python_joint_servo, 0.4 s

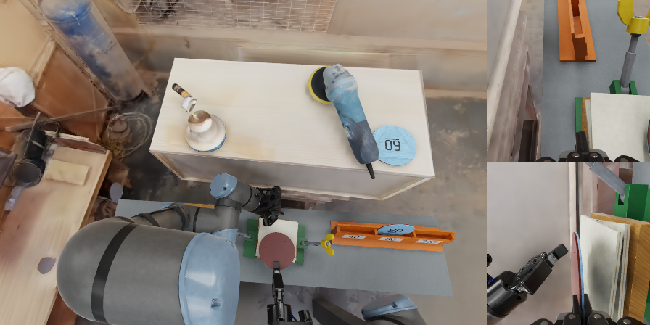R joints 30 -136 -142 -60 28 -110, 235 5 839, 98 7 -18, -18 -1 -98, 5. L joints -95 -124 -129 -20 52 -272, 412 -7 835, -9 -61 -79, -100 6 7, 0. Camera 252 84 1770, 35 5 -94, 6 -100 -3
right.servo_j([0.523, -2.369, -2.478, -1.054, 0.483, -1.919])
right.gripper.move(0.005)
left.servo_j([-1.659, -2.161, -2.258, -0.342, 0.908, -4.750])
left.gripper.move(0.000)

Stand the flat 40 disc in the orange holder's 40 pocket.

right.servo_j([0.522, -2.355, -2.482, -1.063, 0.482, -1.920])
right.gripper.move(0.000)
